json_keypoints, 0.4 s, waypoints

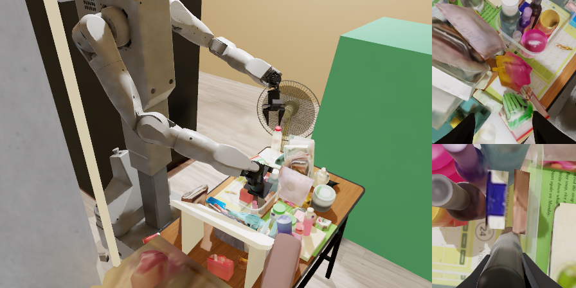R 672 -8 116, -1 42 -91, 100 1 -1, 28. L 554 308 282, 32 -48 -82, -82 -57 2, 53. Base. Camera 1167 -1053 1165, -47 68 -57, 82 57 0
{"right": {"points": [673.5, -59.0, 224.9, 647.9, -8.7, 116.3, 695.9, -8.0, 115.9]}, "left": {"points": [516.2, 365.2, 380.4, 524.6, 287.0, 282.8, 584.1, 328.5, 281.7]}, "base": [0.0, 0.0, 0.000]}

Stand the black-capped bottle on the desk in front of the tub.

{"right": {"points": [673.1, -57.8, 225.7, 652.6, -7.0, 117.3, 690.2, -6.4, 117.0]}, "left": {"points": [512.9, 371.0, 388.2, 513.7, 293.6, 288.6, 579.7, 334.5, 287.6]}, "base": [0.0, 0.0, -0.001]}
